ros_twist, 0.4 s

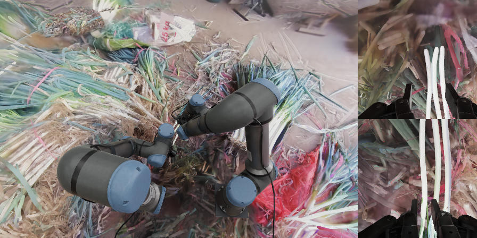R 463 -2 164, 4 25 -97, 37 89 25, 20. L 242 96 196, 3 9 -100, 40 91 10, 44. Camera -196 -19 1244, 55 4 -83, 5 -100 -1

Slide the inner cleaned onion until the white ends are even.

right_twist: {linear: {x: 0.001, y: -0.002, z: 0.006}, angular: {x: 0.00, y: 0.00, z: 0.00}}
right_gripper: {position: 0.020}
left_twist: {linear: {x: 0.000, y: 0.000, z: 0.002}, angular: {x: 0.00, y: 0.00, z: 0.00}}
left_gripper: {position: 0.044}
